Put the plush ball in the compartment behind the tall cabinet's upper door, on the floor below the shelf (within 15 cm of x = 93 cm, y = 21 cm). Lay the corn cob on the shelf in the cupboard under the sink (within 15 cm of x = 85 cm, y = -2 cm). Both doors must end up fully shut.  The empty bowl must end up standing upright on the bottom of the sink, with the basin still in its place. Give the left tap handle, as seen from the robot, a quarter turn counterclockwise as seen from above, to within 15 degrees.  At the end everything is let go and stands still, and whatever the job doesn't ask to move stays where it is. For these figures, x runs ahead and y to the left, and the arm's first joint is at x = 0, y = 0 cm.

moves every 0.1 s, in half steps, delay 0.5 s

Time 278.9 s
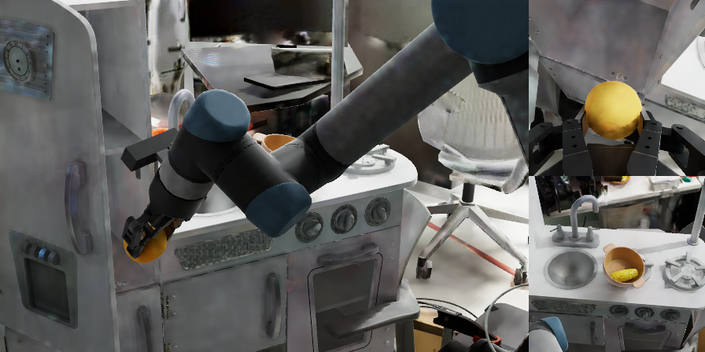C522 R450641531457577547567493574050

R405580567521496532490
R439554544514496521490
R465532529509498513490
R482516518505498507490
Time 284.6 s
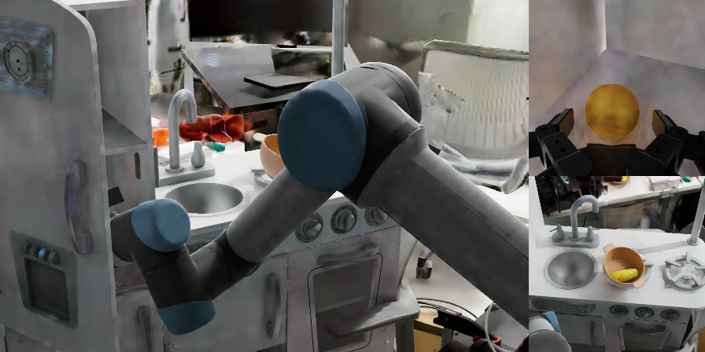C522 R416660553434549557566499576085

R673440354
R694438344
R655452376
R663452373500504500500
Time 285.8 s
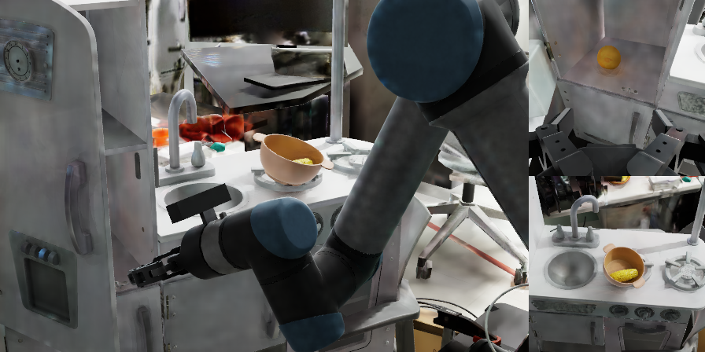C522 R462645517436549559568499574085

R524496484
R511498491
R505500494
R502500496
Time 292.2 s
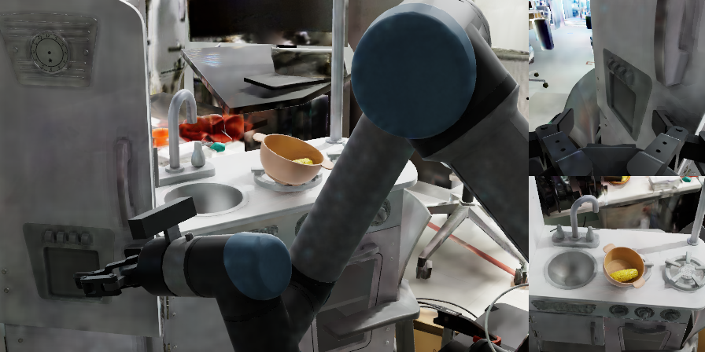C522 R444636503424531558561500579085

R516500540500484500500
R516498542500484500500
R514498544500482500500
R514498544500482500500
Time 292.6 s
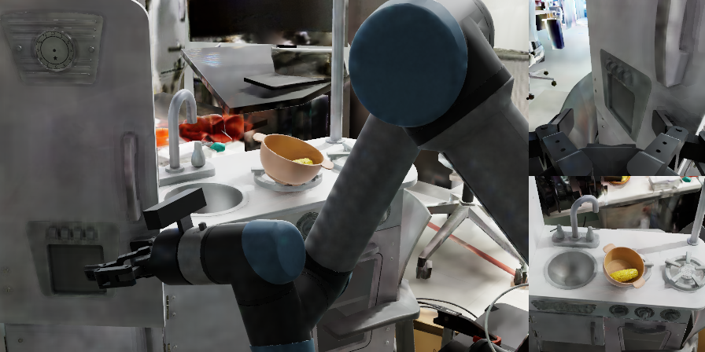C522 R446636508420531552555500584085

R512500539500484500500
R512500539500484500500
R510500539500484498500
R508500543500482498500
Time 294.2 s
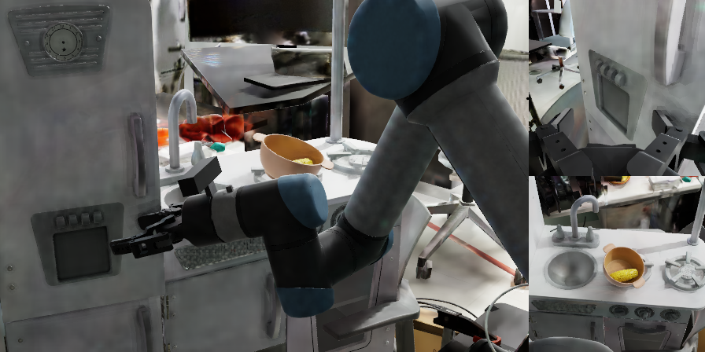C522 R448636528410531529530500595085

R497500512
R499500506
R526478476497506490500
R555456449494512477500
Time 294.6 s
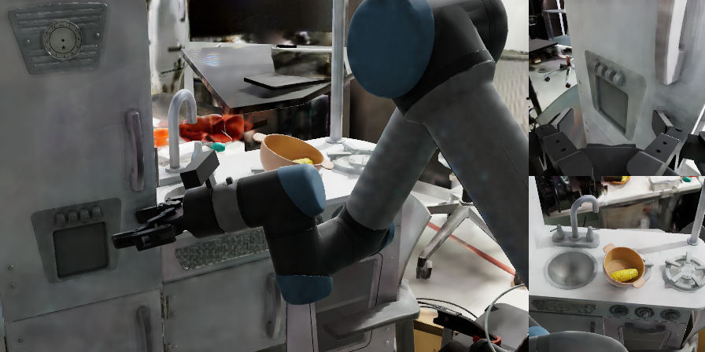C522 R447636533408531523524500597085

R555456451494512477500
R546466456496508482500
R531480469497504488500
R518492480499502494500
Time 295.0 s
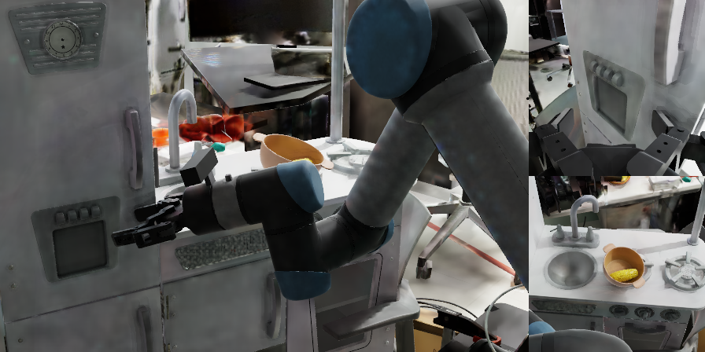C522 R446636534408532522523500597085

R511498487
R507500489
R505502492
R503502494
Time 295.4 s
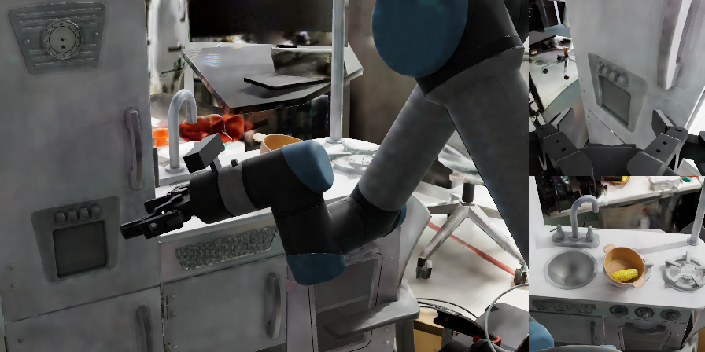C522 R452631530412539525527500596085

hold
hold
hold
hold
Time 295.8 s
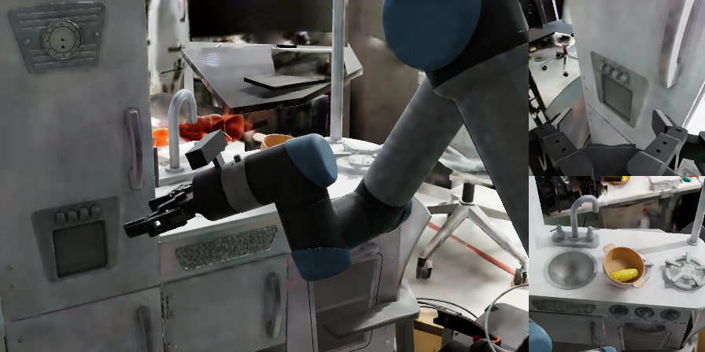C522 R453630529412541525528500596085

hold
R520526524499504492500
R577594578497512472500
R664682635490520443500
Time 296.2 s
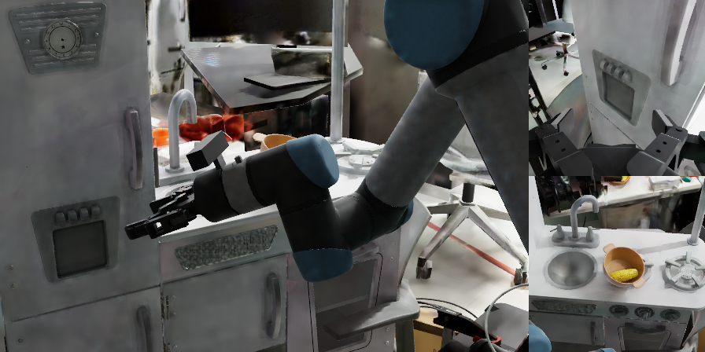C522 R453631528412541525528500596085

R655672624489518447500
R629640595490514457500
R687680599481514444500
R650640571484510456500
R722692574474512441500
R678652550478508454500
R712668535471508449500
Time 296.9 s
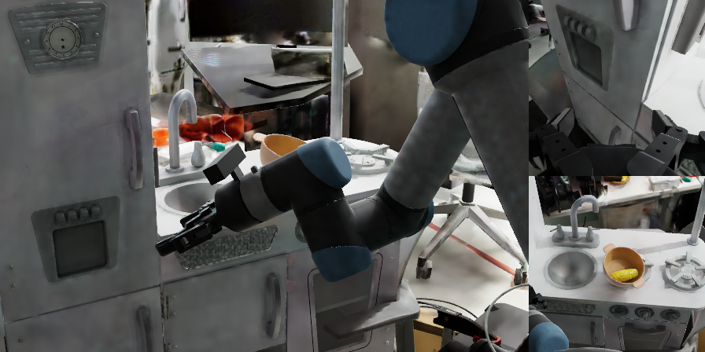C522 R468647541423557530534497594085

R689644516472504455500
R644608506477504468500
R597572499484502478500
R555542497491502487500
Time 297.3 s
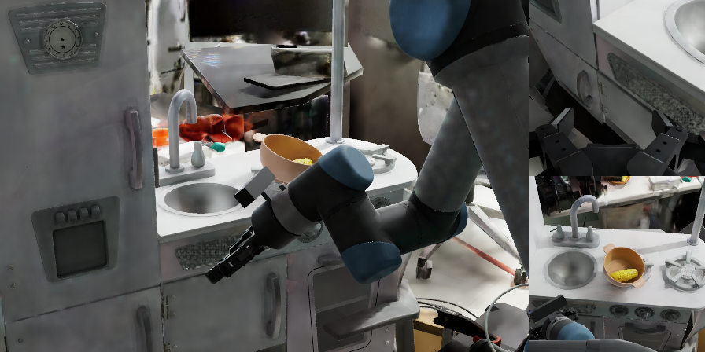C522 R488666551438573528538496593085

R528524497495500493500
R516514498
R510510499
R506506499
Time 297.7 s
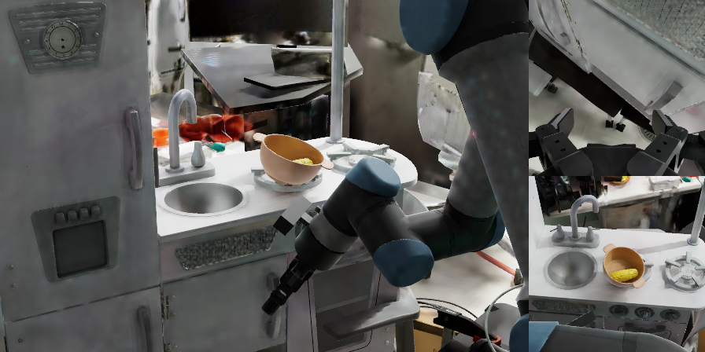C522 R507680553451584522539498592085

R504504500
hold
hold
hold
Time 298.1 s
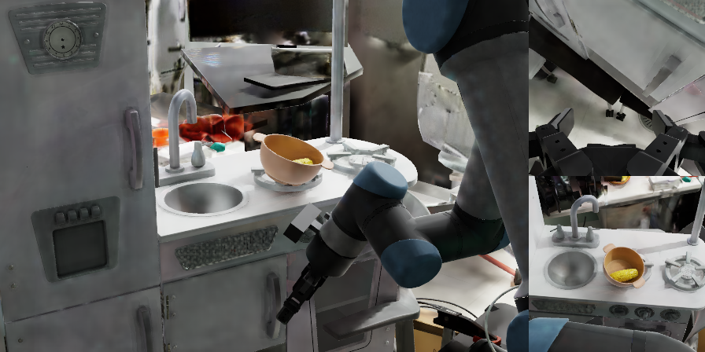C522 R512683553454586520539499592085

hold
hold
hold
hold
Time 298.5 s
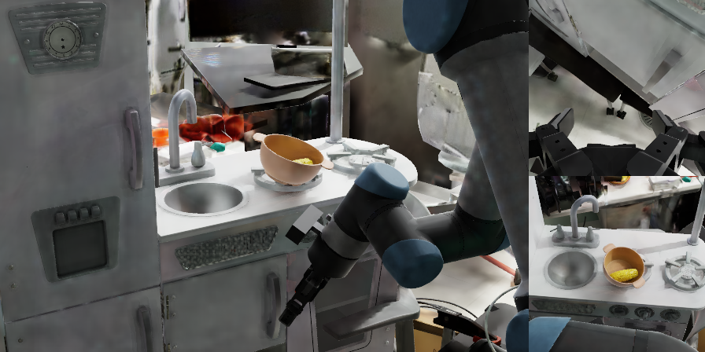C522 R512684553454587519539500592085

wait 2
R495506508502498502500
R490516515503496506500
R488524523503494508500
R485528531505492511500
R487524531505492509500
R487526535505492509500
R486526537505492509500
R486528539505492511500
R486530541505492511500
R486526537505492509500
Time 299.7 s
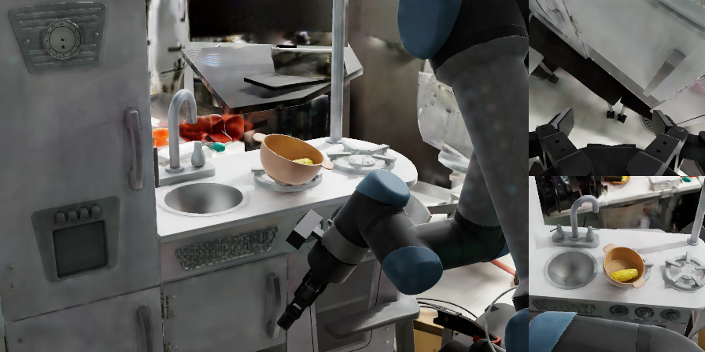C522 R511687554451585519536500593085

R482524536505492509500
R478522538503490506500
R476520536503490506500
R475514528504492504500
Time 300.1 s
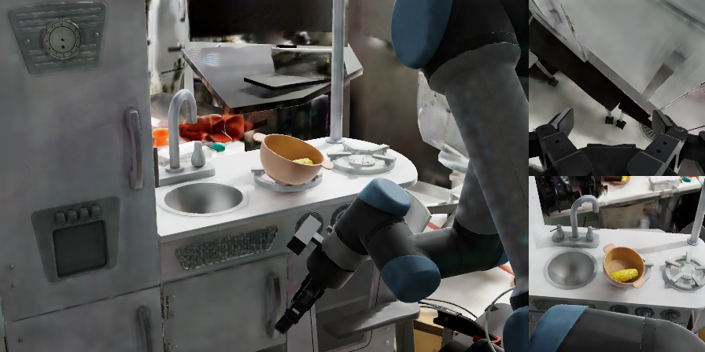C522 R509691558447583518533500594085

R474508518502496504500
R475504510
R474500503
R481498490502504500500
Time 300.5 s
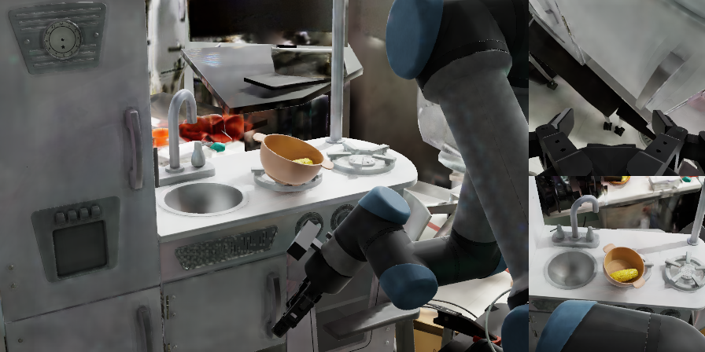C522 R508694560444581517530500595085

R490498479502508498500
R497498472502512498500
R504500462500516498500
R506500456500518498500
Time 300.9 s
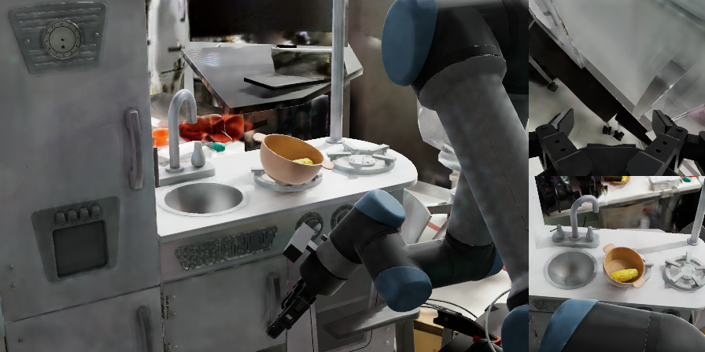C522 R505696562442580516528501596085

R506498462500514498500
R506498460500516498500
R504498458500518498500
R504496456498520496500
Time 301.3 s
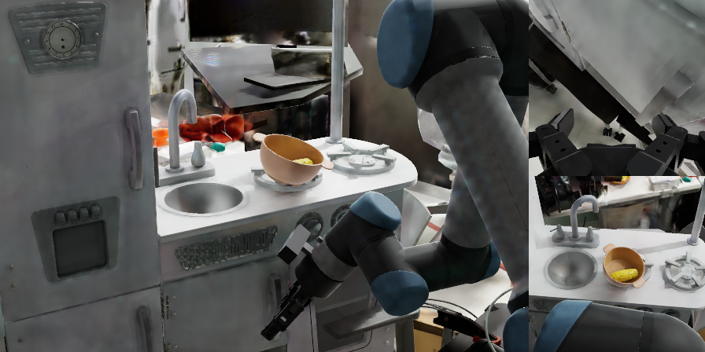C522 R504695560443580519532500595085

R503496452498522496500
R503496452498522496500
R502496462500518498500
R500496462500518498500
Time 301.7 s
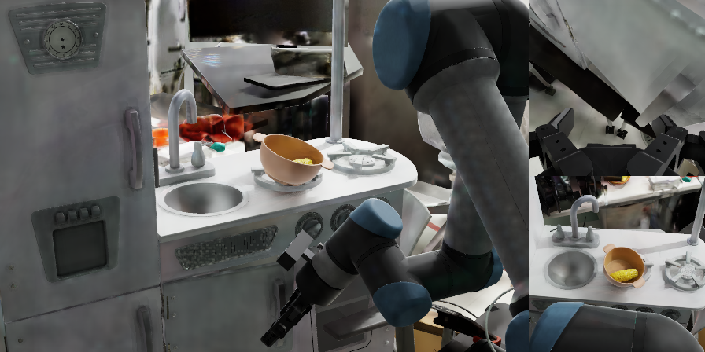C522 R504696555445581523538500592085

R498496462500518498500
R496496457498522496500
R495498453498524496500
R495498451498524496500
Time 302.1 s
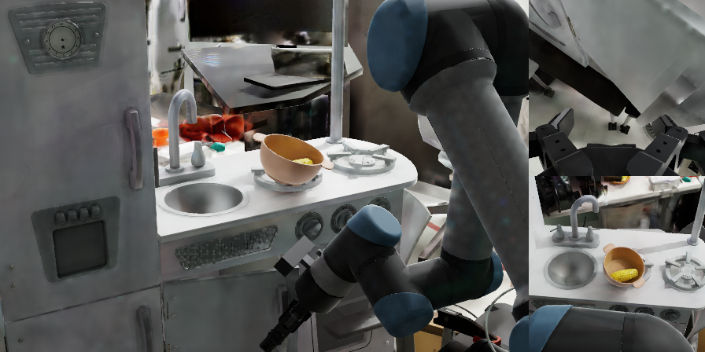C522 R505696549449582527546500589085

R496496461498520498500
R494496463498520498500
R492496463498520498500
R491496465500520498500
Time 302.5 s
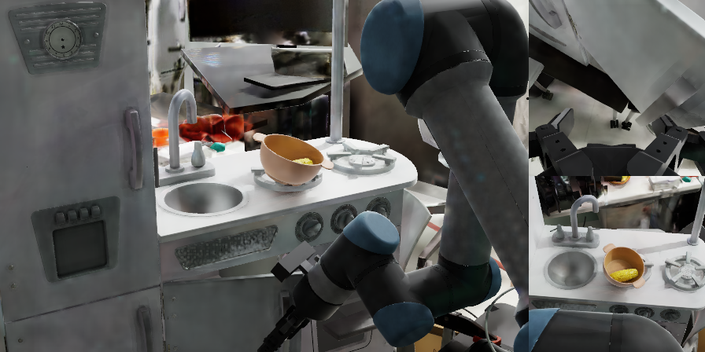C522 R504696545452582530553500585085

R490496461500522498500
R488496459500524498500
R490496463500522498500
R488496461500524498500
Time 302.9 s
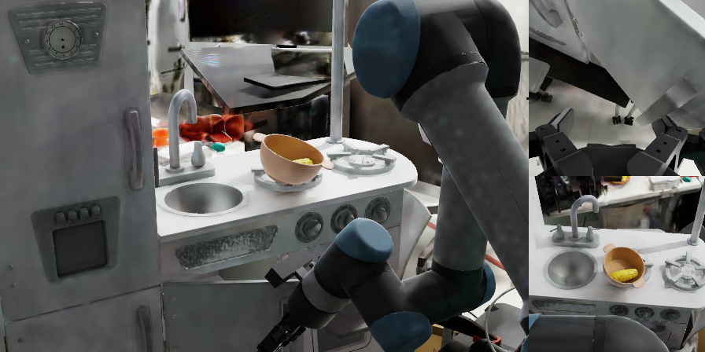C522 R504696540455583533560500580085

R484496460500524498500
R485496464500524500500
R484496462500524500500
R482496462500526500500
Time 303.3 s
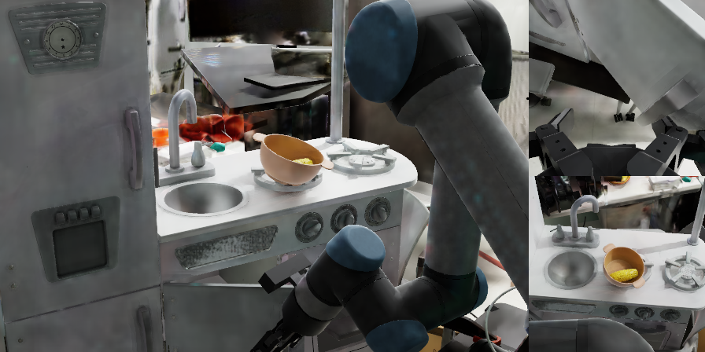C522 R503696536459584537567500574085

R481496466500524500500
R477494468502524500500
R473494469504526500500
R472492473504524502500
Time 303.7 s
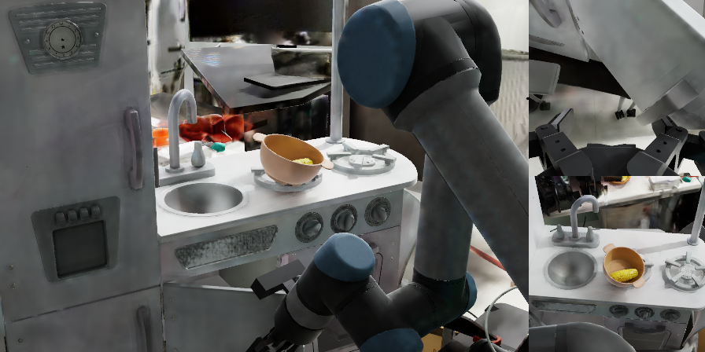C522 R501696531464584540574500567085

R470492473504524502500
R468494473504526502500
R470494475504524502500
R468494475504524502500
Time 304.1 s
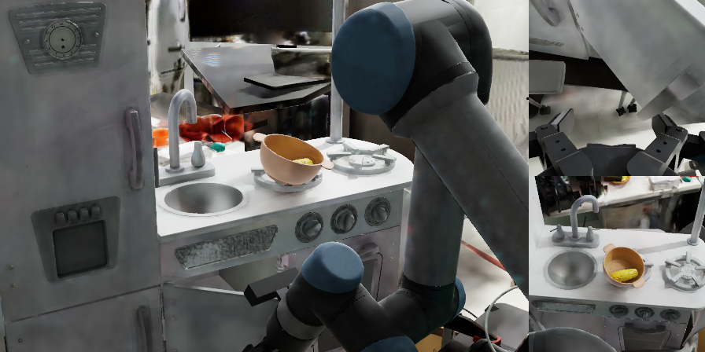C522 R499696526469584543581500559085

R464494474506524503500
R463496472506524503500
R461496472506526503500
R461496470506526503500
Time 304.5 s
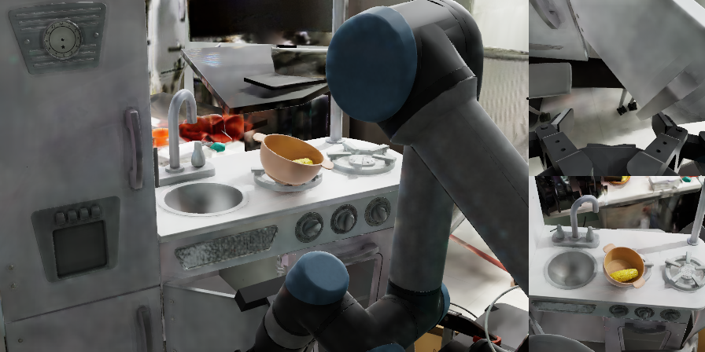C522 R496696522473584547587500550085

R468496479506520503500
R466496479506520503500
R464496480506520501500
R460498478506522501500
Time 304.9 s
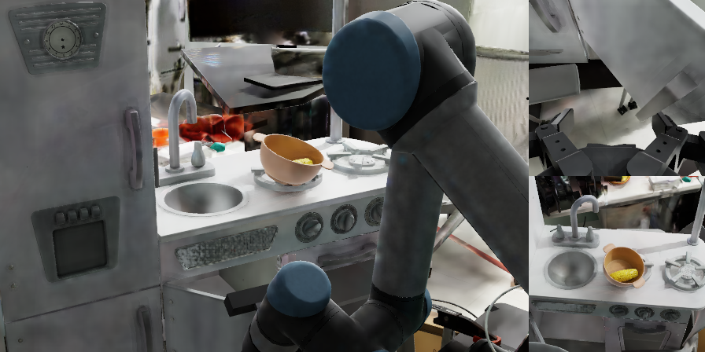C522 R494696518477583551591500542085

R456498478506524501500
R456498476506526503500
R464496482506520503500
R480496478504514502500
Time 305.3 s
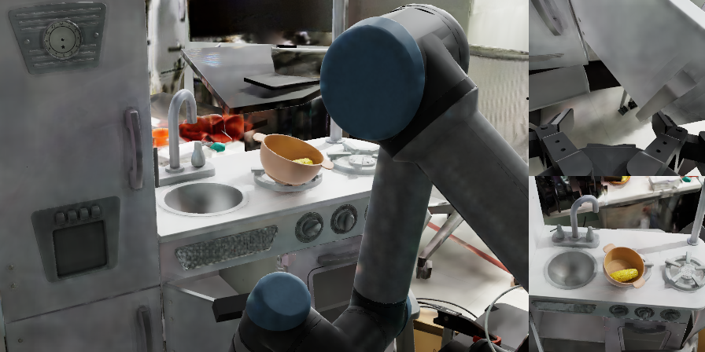C522 R490696515481582554594500533085

R496496476504508500500
R502496478
R502476464500502500500
R501456448496502500500
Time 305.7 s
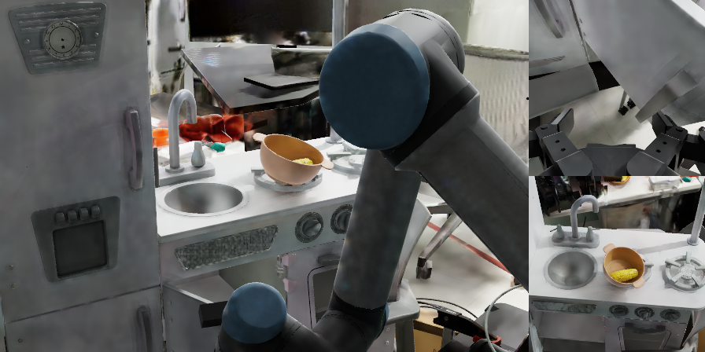C522 R485696511487581558597499523085

R498418441490500499500
R498384438486500497500
R499354448482498496500
R502334458480496496500
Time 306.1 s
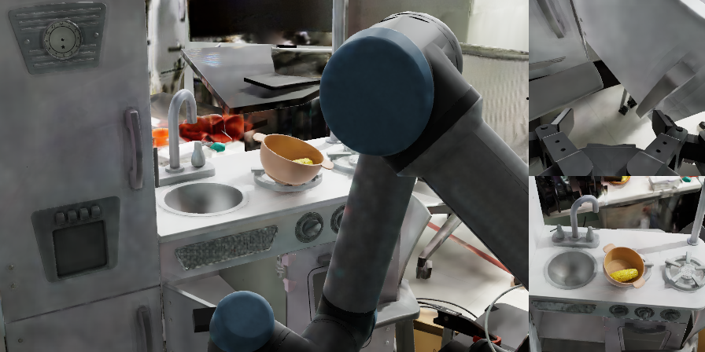C522 R485696509489580559598499519085

R505320468480494496500
R506360478484494496500
R508356483484494496500
R509352491484494496500
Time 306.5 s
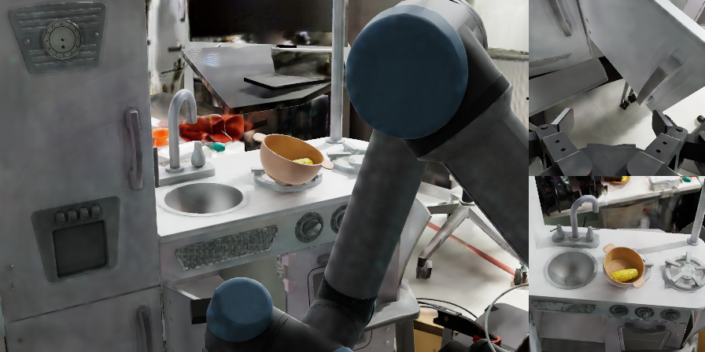C522 R484686502490583555598500519085

R509336495480494494500
R506320501480492496500
R504354502484494496500
R504348504484494496500
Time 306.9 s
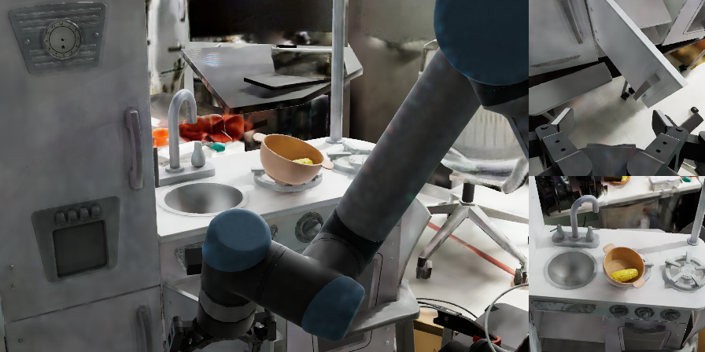C522 R484667498490587549598500521085

R501388506488496499500
R499418506492498499500
R497446506
R497466506
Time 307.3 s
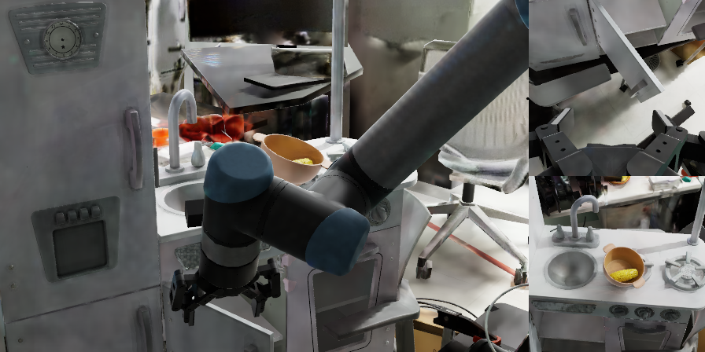C522 R486649497491591541597499524085

R495478506
R495484506
R495486506
R496490504
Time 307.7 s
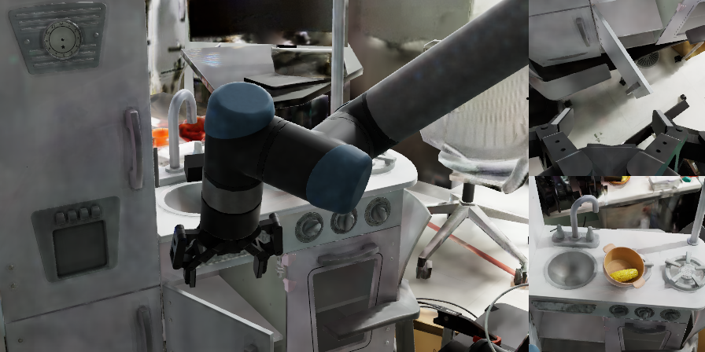C522 R487638497492593536597499526085

R498496502
hold
hold
hold
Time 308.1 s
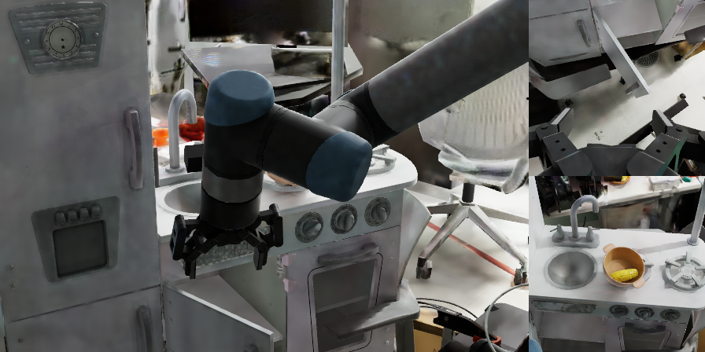C522 R486636497492593536597499526085

hold
hold
hold
R502504500
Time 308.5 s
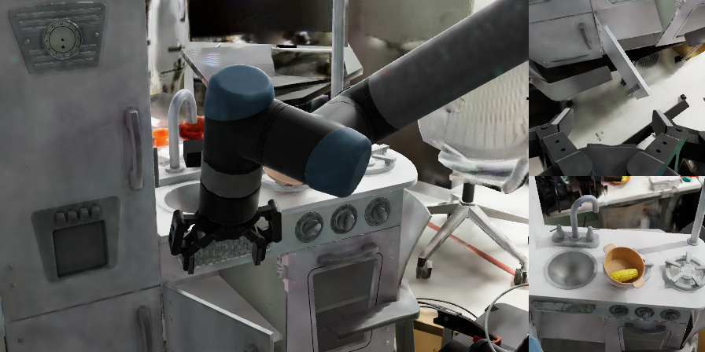C522 R486634498491593536597500526085

R502504498
R502504498
R502504498
R502504498
R502504498
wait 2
R499498512500502500500
R489488549498512498500
R480474605498528498500
R473454674498546496500
R474434743498562496500
R482440709498552496500
R496428747498562496500
R521420779498570496500
R522432729500558496500
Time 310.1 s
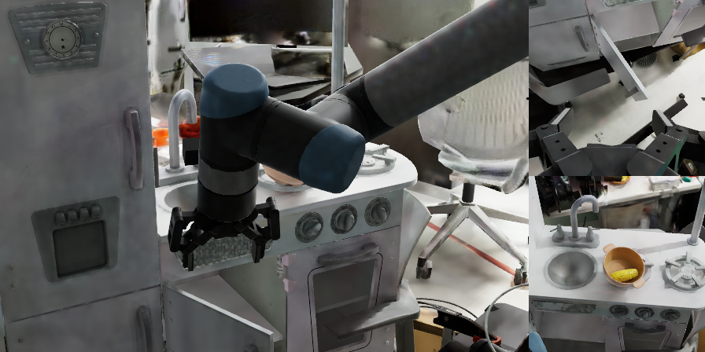C522 R485634502494593536598498521085

R547426758500566496500
R542442691502548496500
R565436717502556496500
R586432729502560496500
